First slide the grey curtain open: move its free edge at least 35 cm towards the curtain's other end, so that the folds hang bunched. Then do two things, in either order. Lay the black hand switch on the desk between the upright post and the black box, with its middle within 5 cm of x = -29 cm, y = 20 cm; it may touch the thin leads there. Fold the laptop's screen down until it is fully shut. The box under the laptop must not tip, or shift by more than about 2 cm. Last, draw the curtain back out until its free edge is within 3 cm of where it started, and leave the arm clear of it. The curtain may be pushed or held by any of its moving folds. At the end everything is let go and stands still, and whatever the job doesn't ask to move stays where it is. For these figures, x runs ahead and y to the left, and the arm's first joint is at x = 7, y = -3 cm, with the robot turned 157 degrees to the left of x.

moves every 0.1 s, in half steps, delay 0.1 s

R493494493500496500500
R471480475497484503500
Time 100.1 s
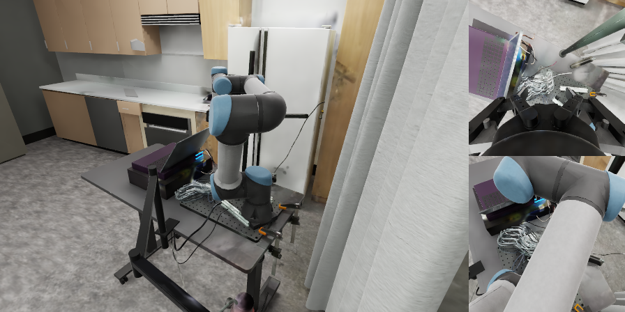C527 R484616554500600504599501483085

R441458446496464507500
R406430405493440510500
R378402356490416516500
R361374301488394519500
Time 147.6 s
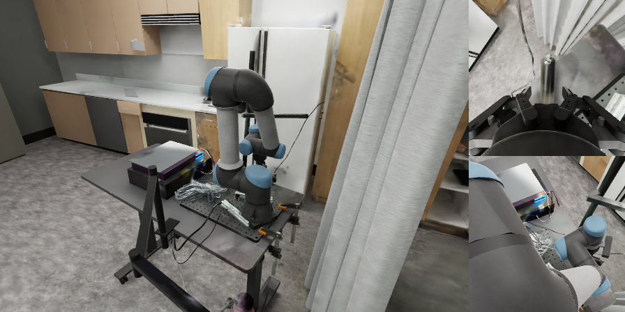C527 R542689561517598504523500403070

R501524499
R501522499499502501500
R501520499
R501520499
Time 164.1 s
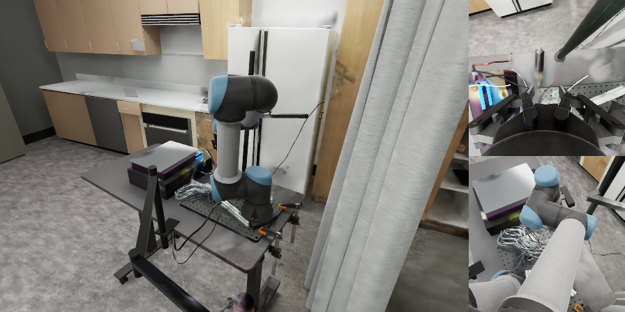C527 R486659567511599513579499438056

R505376414501494499500
R515362406504494498500
R530350404506494497500
R529382426506496497500
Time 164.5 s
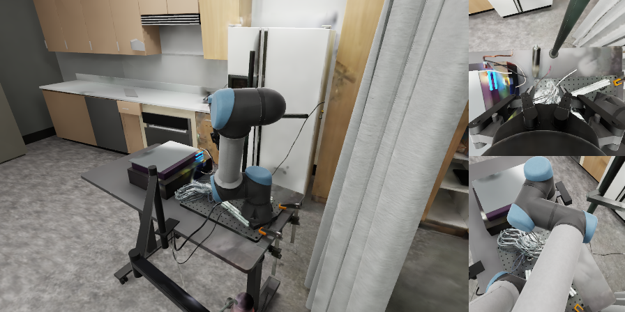C527 R487644557511599513580499440056

R541380428507496496500
R549376428508498494500
R559364424508498494500
R566352419510498493500
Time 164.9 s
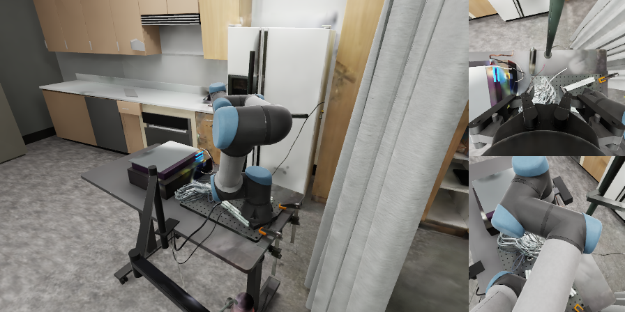C527 R491629548512598516581500441056

R554382435507498496500
R553380432508498494500
R556376429508498494500
R562364423508496494500
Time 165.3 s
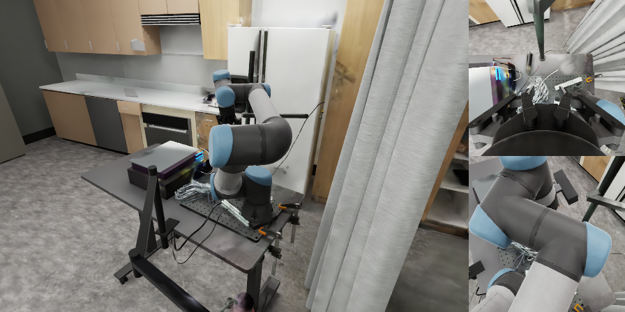C527 R498614540514597519582500442056

R567352418510496493500
R552384434508498494500
R552380431508498494500
R537416450504498496500
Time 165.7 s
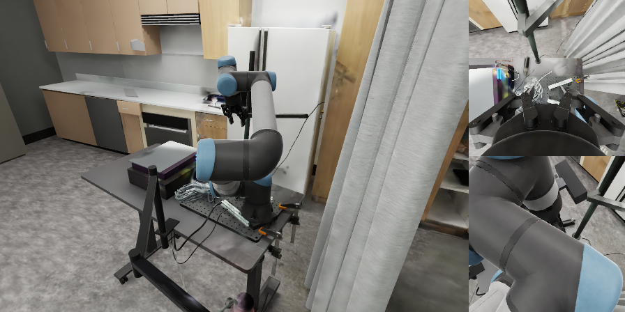C527 R505598532516596523582500443056

R525440463
R514464477
R507482487
R503490491
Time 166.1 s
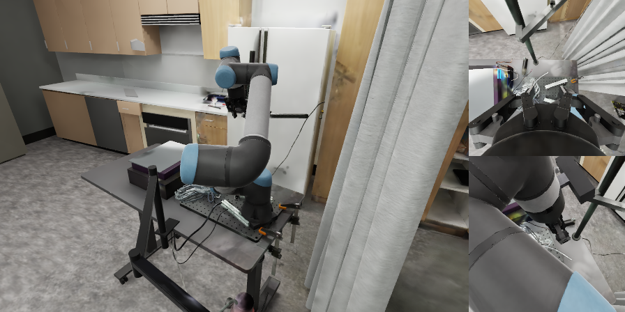C527 R509590527517595524583499444056

R503494494
R501496496
hold
hold
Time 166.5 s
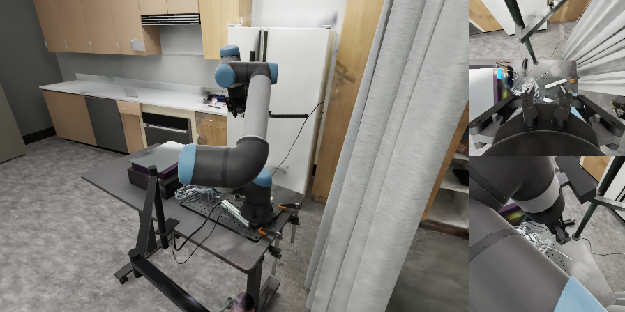C527 R509589526517595524583499444056

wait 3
R503502506501502499500
R515502519503506497500
R536504540507514493500
R562504562508522488500
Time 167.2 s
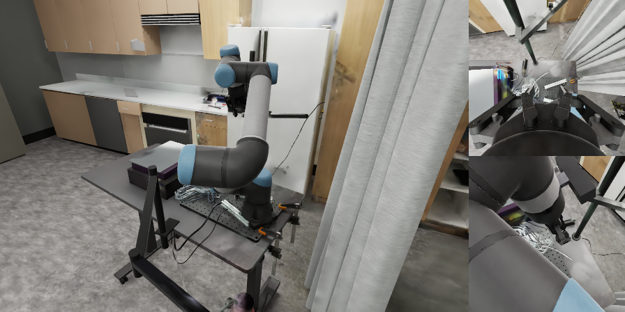C527 R510588527518595525582499443056

R594506584511530483500
R628506600514540477500
R661508606516548471500
R695508605518556467500
